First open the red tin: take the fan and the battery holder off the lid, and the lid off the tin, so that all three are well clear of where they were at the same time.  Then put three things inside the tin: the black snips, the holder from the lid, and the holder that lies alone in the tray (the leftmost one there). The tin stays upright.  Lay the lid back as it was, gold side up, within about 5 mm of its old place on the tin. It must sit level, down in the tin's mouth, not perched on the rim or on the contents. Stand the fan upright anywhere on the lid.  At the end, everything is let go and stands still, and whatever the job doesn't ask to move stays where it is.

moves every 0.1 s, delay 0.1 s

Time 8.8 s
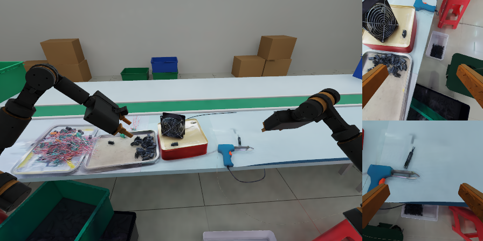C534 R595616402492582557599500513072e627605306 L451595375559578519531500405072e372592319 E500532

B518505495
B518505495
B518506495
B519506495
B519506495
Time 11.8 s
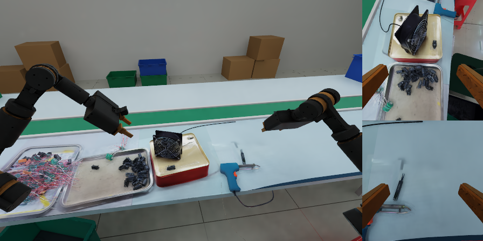C533 R599613404492582557599500513072e632602308 L455592376559578520531500405072e376590320 E500532

B518505495
B518505495
B518506495
B518506495
B514505496
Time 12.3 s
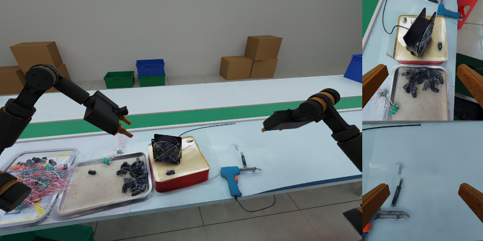C533 R596613404492582557599500513072e628602308 L452592377559578519530500405072e373590321 E500532

B509503498
B505502499
hold
hold
hold
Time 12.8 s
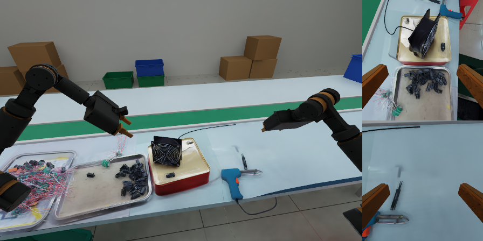C534 R598615402492582557599500513072e630605306 L454595375559578519530500405072e375592319 E500532

hold
L502500503e503500501
L506501510501502501500e512499504
L513502517502506501500e524498508
L521504521501508500500e534497510
L528508521500510500500e542495510
L535511516500513500500e547492509
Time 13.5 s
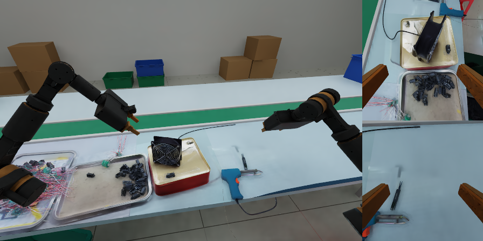C534 R598615402492582557599500513072e630605306 L460598383559579515521503402072e386591322 E500532

L540513509500515501500e549490507
L541516501499516501500e549489504
L541517494498516501500e545489502
L537516489498514501500e539489500
L529513488498511501500e529492499
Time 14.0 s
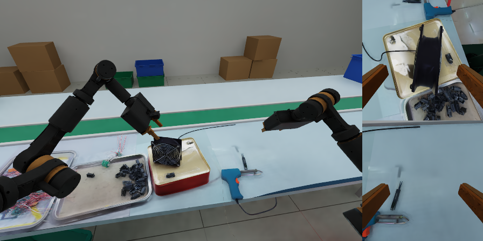C534 R598615402492582557599500513072e630605306 L480606384559581497492502400072e410586324 E500532

L518507491499507501500e518494499
L507502496e507497500
hold
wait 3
L499506501499501500500
L498512502
